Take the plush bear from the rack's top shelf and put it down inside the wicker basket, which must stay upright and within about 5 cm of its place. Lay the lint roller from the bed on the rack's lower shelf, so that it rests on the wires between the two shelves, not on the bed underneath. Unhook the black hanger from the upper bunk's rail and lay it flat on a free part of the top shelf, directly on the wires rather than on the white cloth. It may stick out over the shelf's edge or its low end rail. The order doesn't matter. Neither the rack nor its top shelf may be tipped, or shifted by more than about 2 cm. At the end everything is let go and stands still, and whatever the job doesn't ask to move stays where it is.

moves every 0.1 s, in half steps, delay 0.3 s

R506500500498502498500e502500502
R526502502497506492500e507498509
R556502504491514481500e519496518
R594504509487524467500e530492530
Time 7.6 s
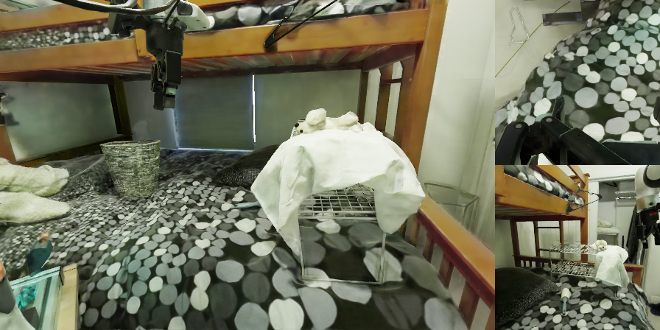C516 R454509385489598485446507584084e370440319

R627502518483530457500e545490544
R654498530484534449500e558490555
R673492544487536441500e571490564
R686486559493536435500e581492569
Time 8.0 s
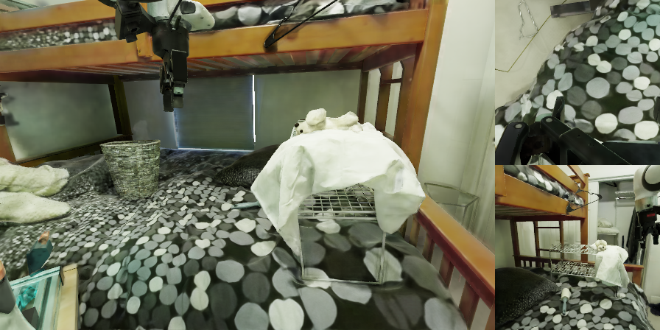C516 R462510385498598482453515587084e372440320

R691484573499534434500e589496571
R690482589505532432500e595502572
R683482603513526435500e597506570
R670484616521520437500e599512566
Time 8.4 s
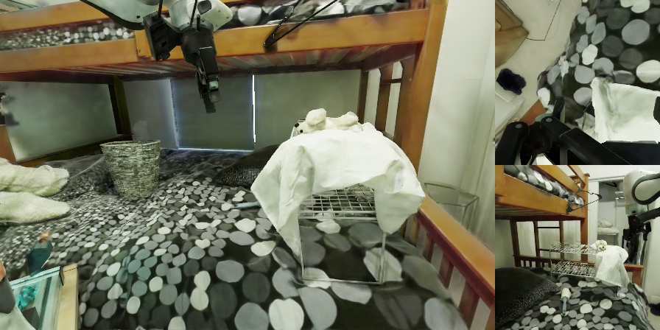C516 R485510390524594474476531592084e379439327

R655488624526514444500e598516560
R637492625530510450500e592520553
R617496623533506456500e587522547
R595498616533502464500e577522540
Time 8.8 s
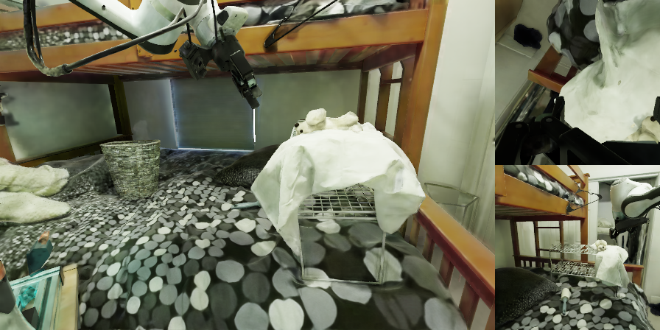C516 R508508402549583474496531595084e390439335

R576498604530498472500e566522533
R558498585526498480500e554518524
R543494560517498485500e541514517
R531492537511500491500e527510510
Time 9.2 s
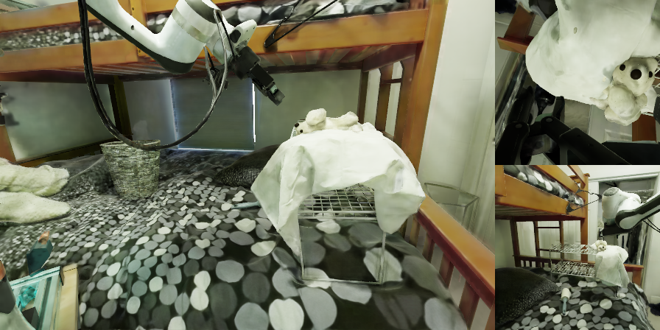C516 R525508419567572484506516599084e401441341

R522490522506500494500
R517488513504500496500
R513488511
R513490509
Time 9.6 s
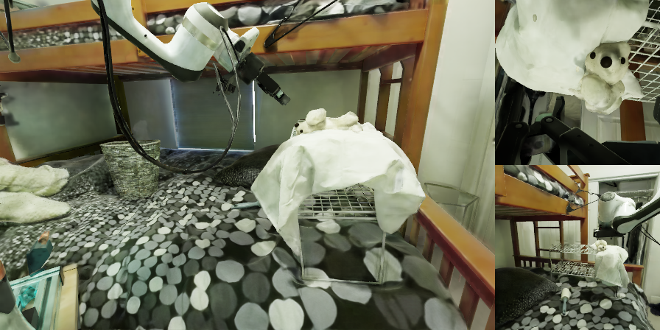C516 R530510428573568492506506600084e407443344

R511492509
R511496507
R508498505
R506500502
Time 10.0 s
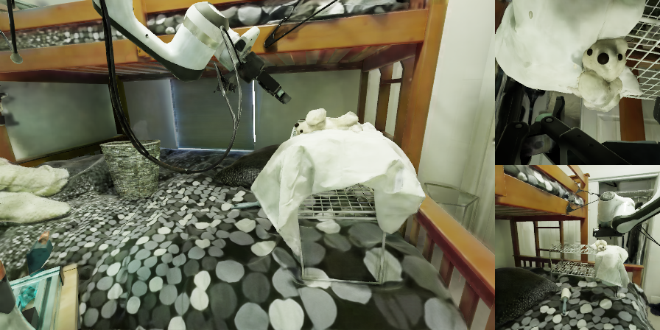C516 R531509429573568492506505600084e408444345

hold
hold
hold
hold
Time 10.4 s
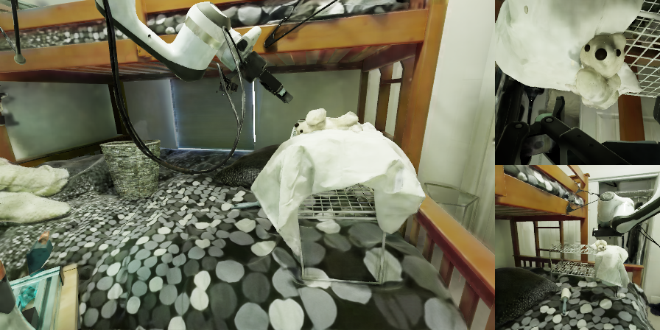C516 R532508430574567493506504600084e408444345

hold
R508528501499500492500
R516556503499502484500
R512558503499502486500
R516570503499502490500
R520564502498502494500
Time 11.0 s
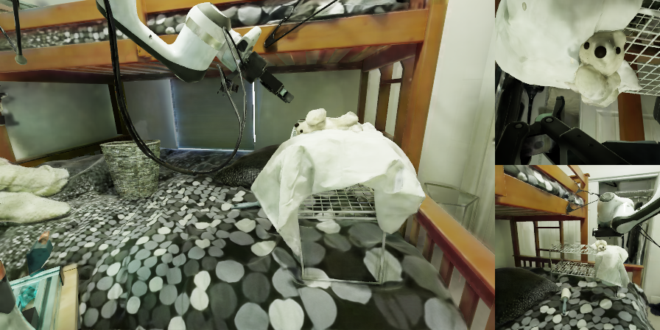C516 R534509430576565493506504600084e409444345

R520552500498502494500
R522546498
R524536498
R526526500
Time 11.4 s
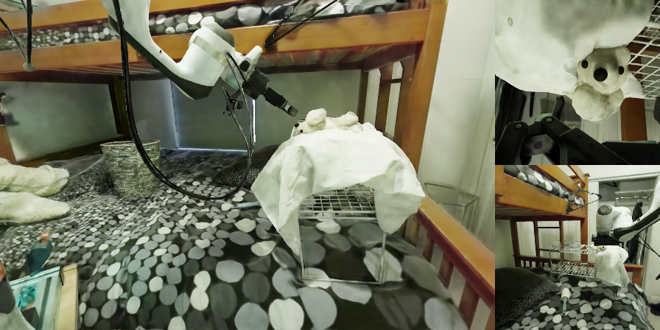C516 R537517431579560491507505600084e414446347

R522518502
R520514502
R516512501
R516512501
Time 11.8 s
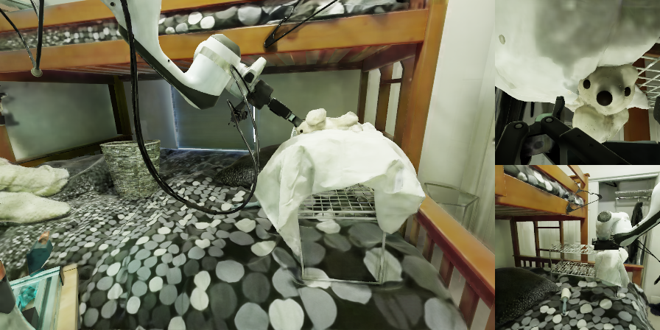C516 R540524430580559491508505600084e418448348

R516514501
R516514501
R514512501
R510508501
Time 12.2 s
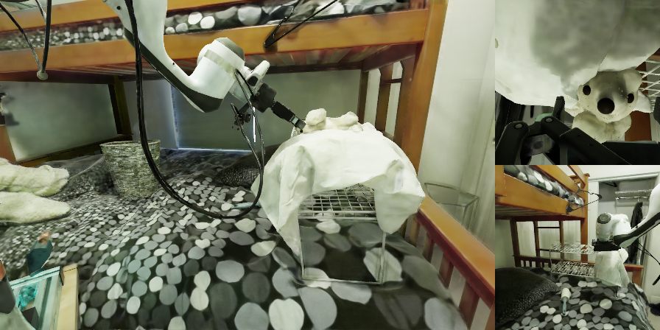C516 R542526430580559491508505600084e420449349

R506502502
R504500502500498498460
R504498502500498498460
R502500500500500498460
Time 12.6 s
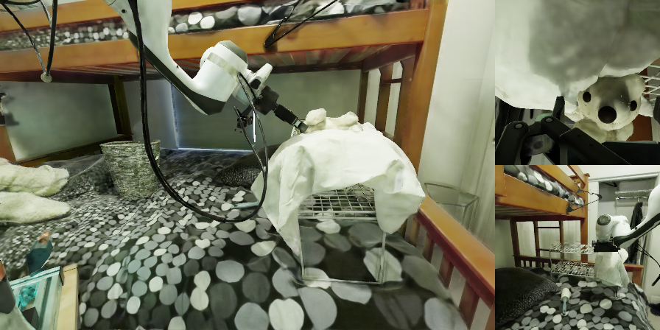C516 R544528430580559491508505600084e421450350

R502500498500500500460
R500500500500500500460
R498502500500500500460
R498502500500500500460
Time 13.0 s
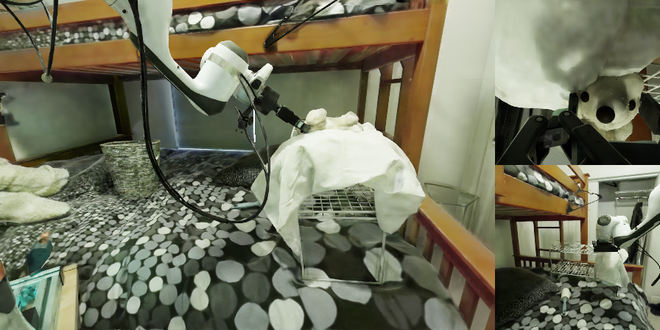C516 R544528430580559491508505600061e421450350

R498502500500500500460
hold
hold
hold
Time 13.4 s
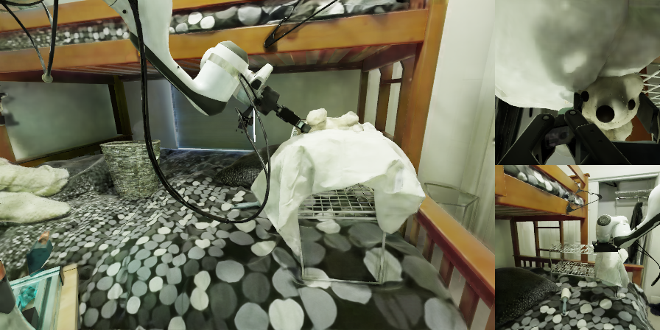C516 R544528430581559491508505600052e421450350

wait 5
R494476500
R490452501
R486422501
R480396500
R480394496
R481406492
R485438489494502504490
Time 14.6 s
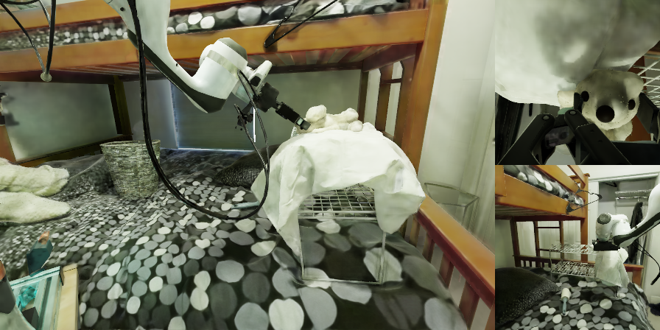C516 R544524431581558492508503600052e420450349

R489466487494502504490
R493482487494502504490
R493490487494504504490
R493490487494504504490
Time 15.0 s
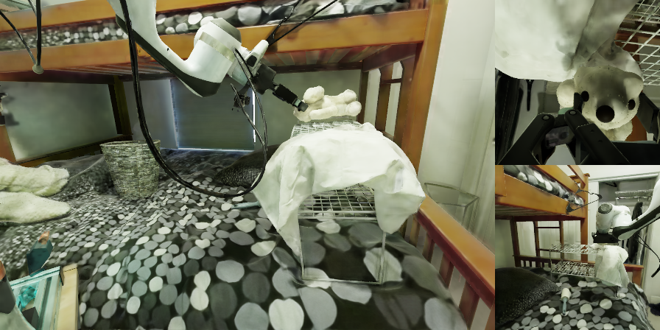C516 R542512432581558494506502600052e415447348

R493490487494504504490
R495488490496502504490
R499488492
R500490494
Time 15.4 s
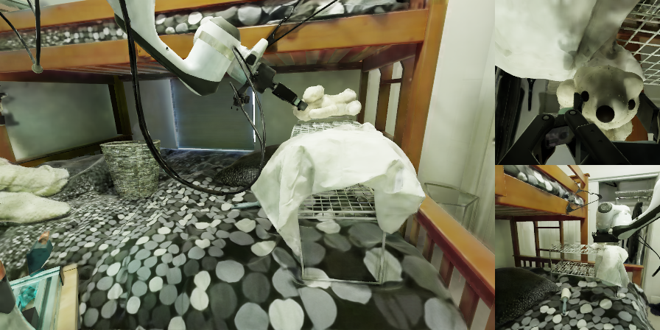C516 R542512431581558493507503600052e415447348

R502494496
hold
hold
hold
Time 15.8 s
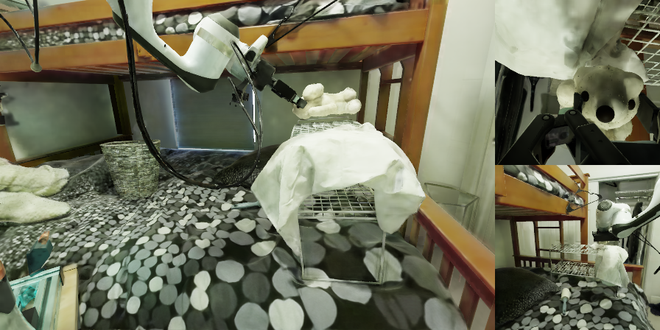C516 R541510430580559491508504600052e414447347

hold
R471494506504500504490
R443486512507500509490
R439482511507500509490
R423476508507500509490
R413476503507502511490
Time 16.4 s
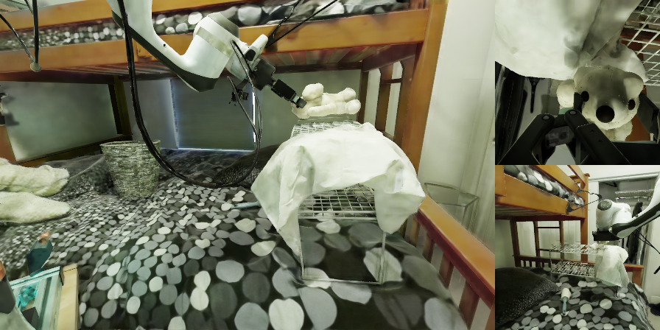C516 R541510430580559491508504600052e414446347

R404476502509502511490
R418482498505502508490
R416484499507502509490
R411488503509502511490
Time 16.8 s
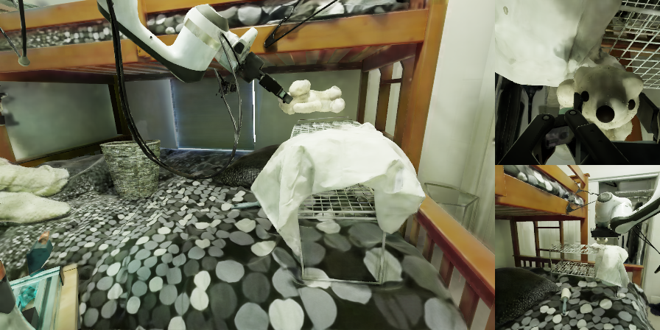C516 R530507435576565495508498600052e409444346

R405488509511502515490
R421488504507502511490
R419488508509502511490
R417492512511502513490
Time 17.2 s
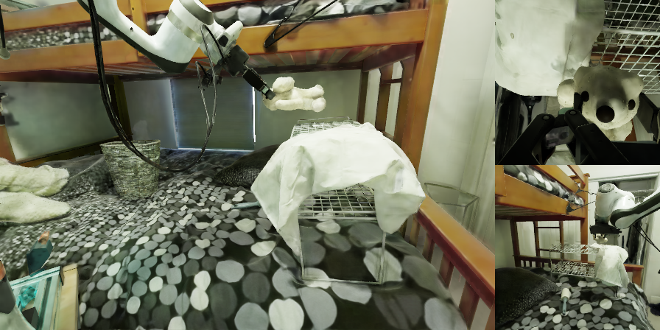C516 R520504437572569498508494599052e402442344

R410496517513502515490
R427496512509502513490
R427498516511502513490
R424502520513504515490
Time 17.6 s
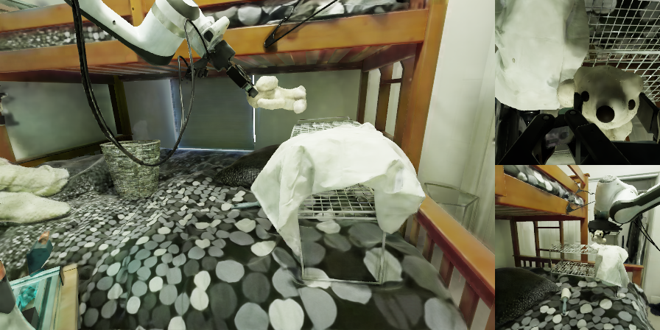C516 R506502441566575503509488599052e395440342

R416504526515504517490
R430504521513504513490
R430502523513504513490
R428504524515504515490
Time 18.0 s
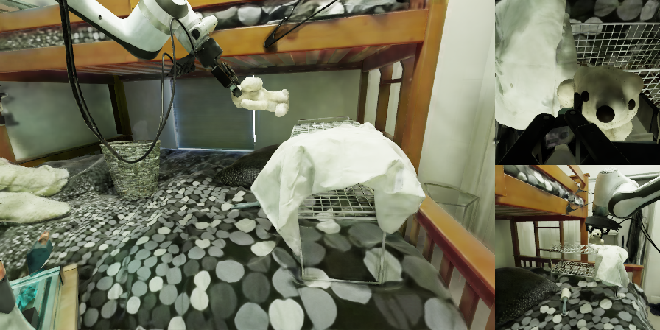C516 R495501446560580508511483598052e391440340

R421506530517506519490
R434506523513506515490
R434506523515506515490
R430506527517508515490
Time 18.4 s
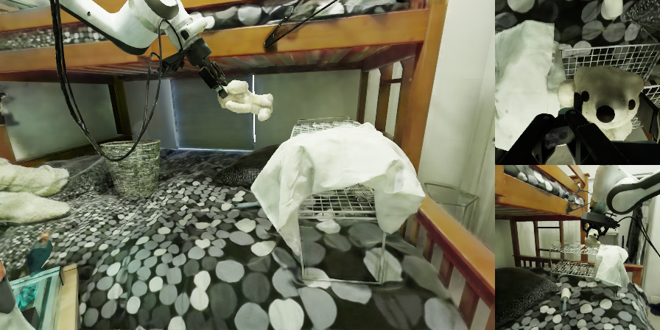C516 R483501452552584514512477597052e389440340

R421506532519510518490
R436504525515510515490
R434504527517510515490
R432506529519510518490
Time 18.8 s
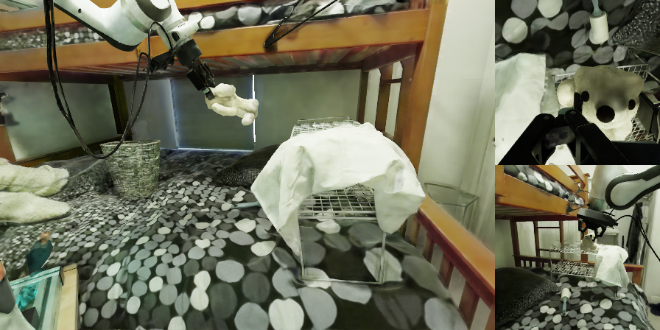C516 R472502458544588519514472595052e387439339

R425506534521510520490
R440504527517510513490
R439504531519510514490
R435504535521510516490
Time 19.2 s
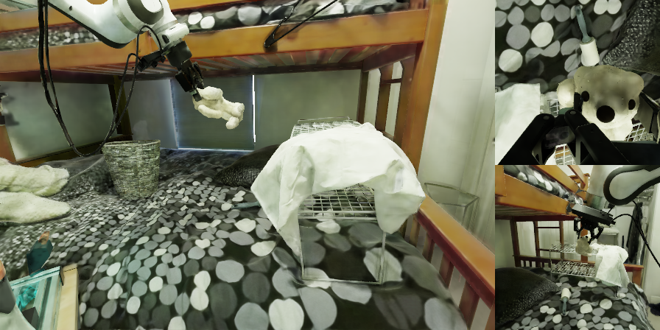C516 R461503464536590525517467593052e386439339

R427506540523510518490
R443504532519510514490
R441504534519510516490
R437504535519510518490
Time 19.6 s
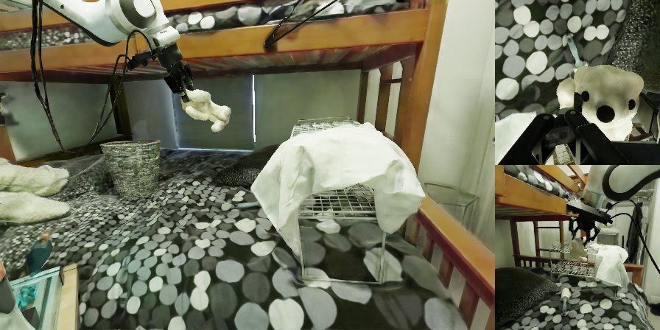C516 R450503470528591531521463590052e385439339

R429504541523510520490
R443504534519510516490
R441506536519512516490
R439506537519512518490
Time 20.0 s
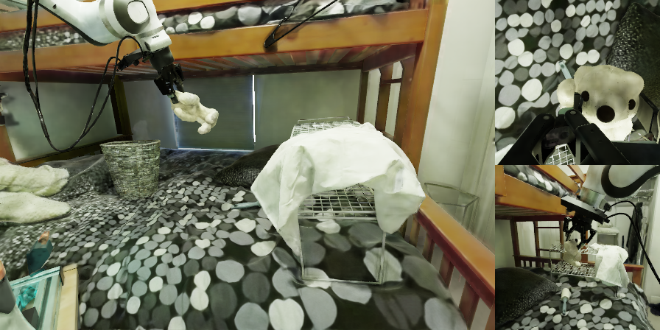C516 R439504476520591538525458587052e384439339

R430506545521512520490
R445506538519510518490
R443506540519510518490
R440508543519512520490
